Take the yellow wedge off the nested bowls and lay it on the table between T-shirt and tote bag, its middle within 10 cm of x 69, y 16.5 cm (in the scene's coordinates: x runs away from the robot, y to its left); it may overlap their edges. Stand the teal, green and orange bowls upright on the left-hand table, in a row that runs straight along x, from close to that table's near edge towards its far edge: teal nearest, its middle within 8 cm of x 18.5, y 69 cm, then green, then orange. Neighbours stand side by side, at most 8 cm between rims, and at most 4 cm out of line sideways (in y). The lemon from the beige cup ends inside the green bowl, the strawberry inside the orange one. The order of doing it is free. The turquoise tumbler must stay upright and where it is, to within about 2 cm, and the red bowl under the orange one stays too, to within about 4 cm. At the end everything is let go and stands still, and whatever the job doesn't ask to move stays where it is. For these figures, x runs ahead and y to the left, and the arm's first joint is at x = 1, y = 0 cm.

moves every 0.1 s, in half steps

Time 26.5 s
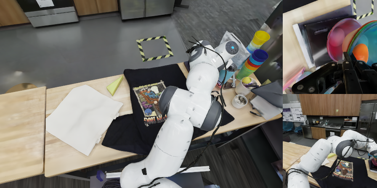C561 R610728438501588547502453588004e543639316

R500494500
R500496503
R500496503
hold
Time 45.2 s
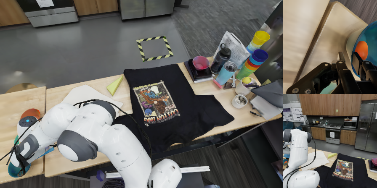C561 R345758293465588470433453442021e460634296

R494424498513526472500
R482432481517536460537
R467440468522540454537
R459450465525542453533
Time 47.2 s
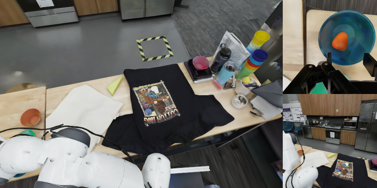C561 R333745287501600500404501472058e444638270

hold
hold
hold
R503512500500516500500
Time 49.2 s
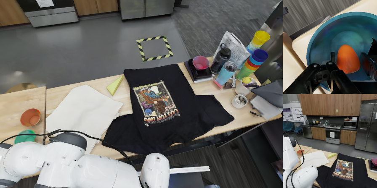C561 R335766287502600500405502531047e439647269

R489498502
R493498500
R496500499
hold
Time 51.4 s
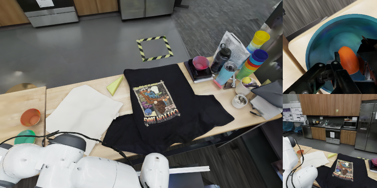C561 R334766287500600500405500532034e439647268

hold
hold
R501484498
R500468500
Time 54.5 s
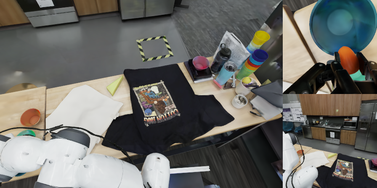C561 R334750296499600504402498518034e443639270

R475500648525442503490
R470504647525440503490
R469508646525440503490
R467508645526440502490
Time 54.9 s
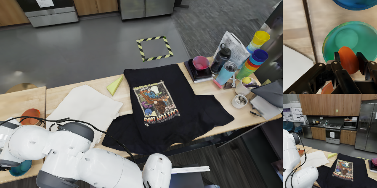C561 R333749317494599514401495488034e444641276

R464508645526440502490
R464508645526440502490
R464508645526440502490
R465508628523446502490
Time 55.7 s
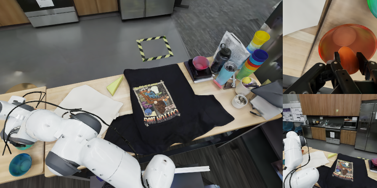C561 R329748352481595526418499443034e445650288

R478508503503494500490
R480506503
R485508506
R488508509
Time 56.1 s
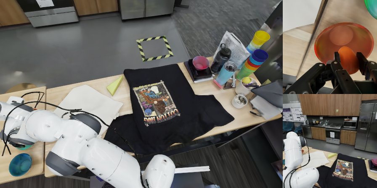C561 R328748351480594527419499441034e444651288

R494506508
R498502506
hold
R503494500
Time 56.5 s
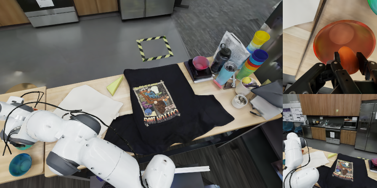C561 R326750353480594527419500441034e443654289

R504494498
R504496498
R504500498
R504500498
R504500498
R504500498
R502500497
R502500497
R504500498
R504500498
R504500498
R504500498
R504500498
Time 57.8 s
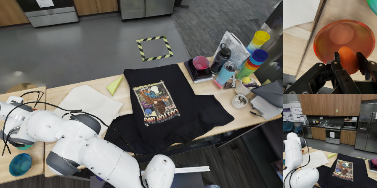C561 R326750352480594527419500441034e443654289

hold
hold
R501496498
R502516501
R499538504
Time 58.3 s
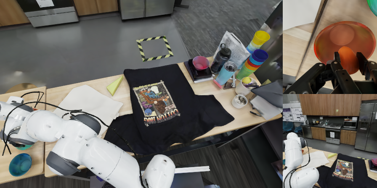C561 R327750352481594527419500441034e443654289

R497564508
R490586513
R481586518
R475576524504500505490
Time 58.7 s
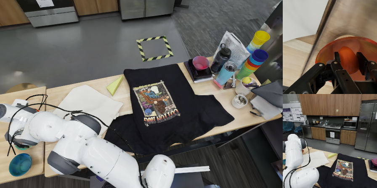C561 R329758351483595525419501441034e443657290

R469550525505500506490
R469528522507500508490
R470512520507500508490
R472506517505500506490
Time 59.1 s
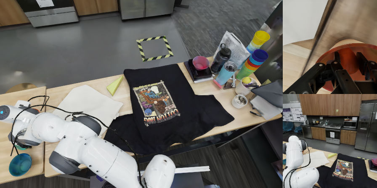C561 R329764353483595525419501441034e442662291

R475504517505500506490
R476506515504500505490
R479508514504500505490
R482504511504500505490
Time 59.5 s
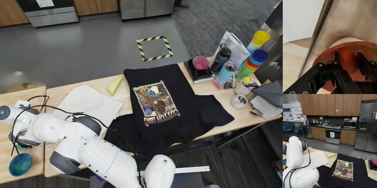C561 R327765354481595526419500441034e441665291

R486498509
R491492506
R494492501
R500492497
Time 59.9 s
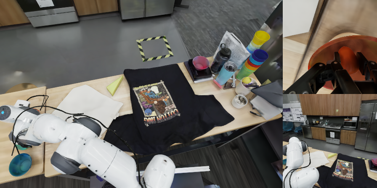C561 R325765355480594528419500441034e441667291

R502496497
R505500496
R507500498
R507500498
R507500498
R505500496
R505500496
R505500496
R505500496
R505500496
R505498496
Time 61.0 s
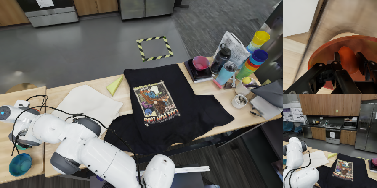C561 R325765355480594528419500441034e441667291

R504496498
R504496498
R501496498
R501496498
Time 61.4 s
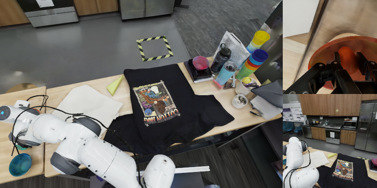C561 R325765355480594528419500441034e441666291

R501498498500502500514
R501500498500502500513
R501500498500502500513
R500500500500500500506
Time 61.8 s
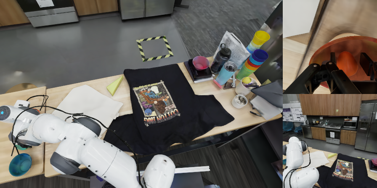C561 R326765355480594527419500441047e441666290

R502474497
R505448494
R516400489
R528360486498502499500
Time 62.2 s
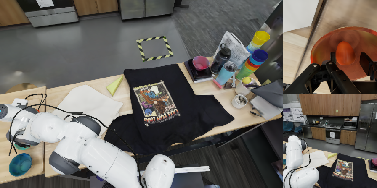C561 R325760355479594528419500441047e441662290

R570364512495506496500
R613384539492508494500
R649432571490510493500
R668470590488510493500
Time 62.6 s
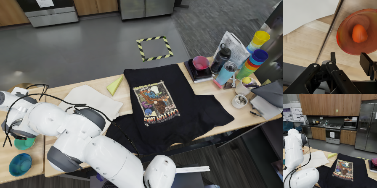C561 R339740363483595527415500447047e450643291

R670494594488510493500
R660502589488508496500
R648498583490506500500
R639494581492506501500
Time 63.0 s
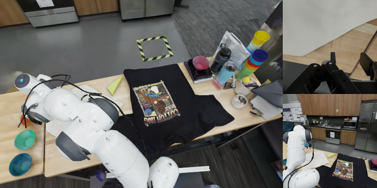C561 R366740379490597523411501455047e461634297

R638490580493506502500
R638486580493506502500
R639484578495506504500
R640484579495506504500
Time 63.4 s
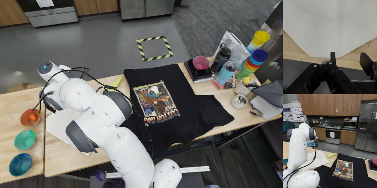C561 R391740393493598520408501462047e470629301

R642484578498506503500
R643484576498506503500
R644482575498506503500
R645482573500508503500
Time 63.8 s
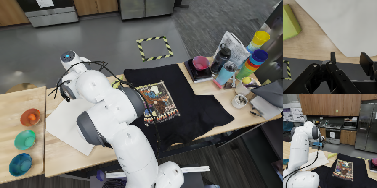C561 R416738404495598517405501469047e480625304

R648480570502508501500
R652480568502508501500
R652480563504508501500
R655478563504508501500
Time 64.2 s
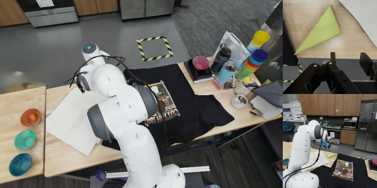C561 R439737412497599516403501476047e487622305

R657478560504508501500
R656476558507508500500
R659476554507508500500
R659476551508510499500
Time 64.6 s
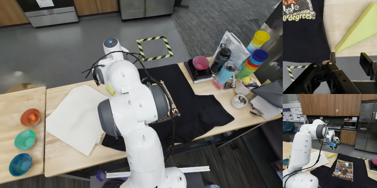C561 R470734420501599516401503486047e496620306

R660474546510510500500
R662474543511508498500
R663474539513508500500
R664474534514508498500
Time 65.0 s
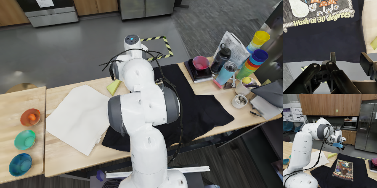C561 R498732424504598519400505496047e504618305

R665472530514508498500
R667472527514508498500
R668470522515508496500
R667468520515508496500
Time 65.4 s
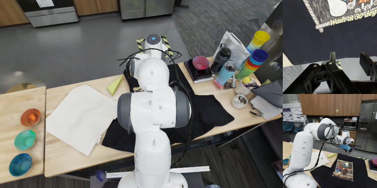C561 R526729425507597522400506505047e511616304

R668468515516508495500
R666468511516508495500
R668468505519508494511
R668468502519508494511
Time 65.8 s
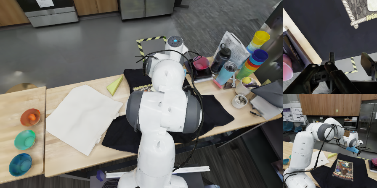C561 R550726423510596526401507514050e517615302

R670466496519508494508
R671464495519508492500
R672464490519506492500
R671464488520506490500
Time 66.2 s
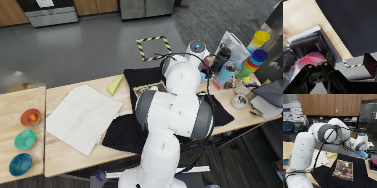C561 R580722417515593533403507525059e525615300

R669464484522506491500
R669464481522506491500
R668464478522506491500
R668464478520506490500
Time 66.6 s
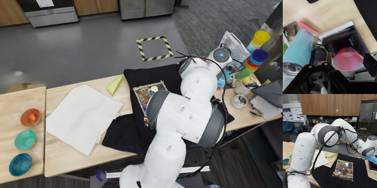C561 R607718408521590539406507534059e532615297

R668464478521506488500
R672462480523506489500
R676466484524506488500
R684472487522506487500
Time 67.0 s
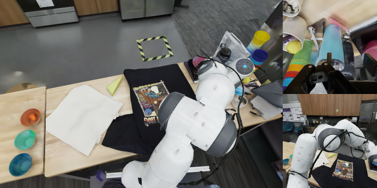C561 R631713398526585545409506542059e540615293

R691494505520506487500
R696514521518504489500
R693542551516500489500
R688566575512498491500
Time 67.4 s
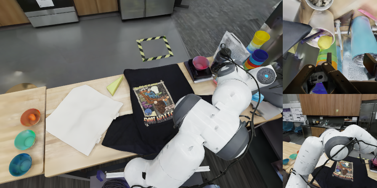C561 R653713392531582548412506547059e550621293

R660572586510494493500
R633568589509492494500
R594546575506492495500
R563522559506492495500
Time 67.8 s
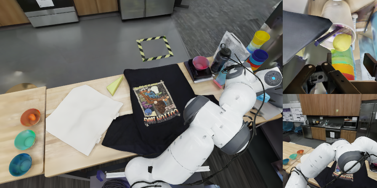C561 R671724399532581549412506548059e563638300

R541504545505492494500
R529494534504492495500
R521494528502492497500
R519498524502492497500
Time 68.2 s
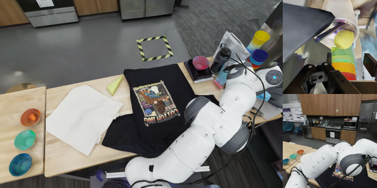C561 R673724402532580550412505547059e564641302

R520496520502494494500
R521490518502496494500
R518482513502498494500
R512478511
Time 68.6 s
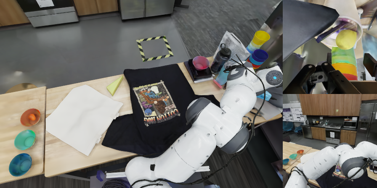C561 R675726403532580551411506545059e566645302

R505482506
R499490502
R496498499
R495502496
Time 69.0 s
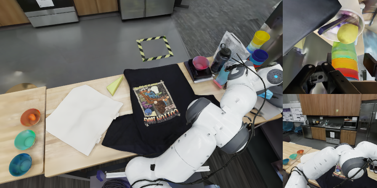C561 R676723405533579552411507545059e566645302

R495502496
R495502496
R495502496
R495502496
R496502495
R496502495
R496500495
R497500498
R497498498
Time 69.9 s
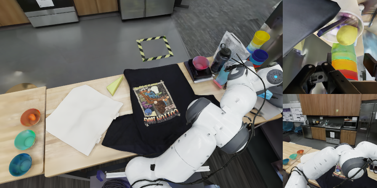C561 R676724404532579552411507545059e566645302

R498496499
R498496499
R498496499
R501512508496500502500
R503528520494500505500
R507546530490500507500
R517558540491500506500
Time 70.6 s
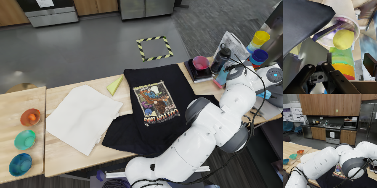C561 R674726405530582550410506544059e566646303

R528562543493502502500
R535564543
R533554537
R529542531
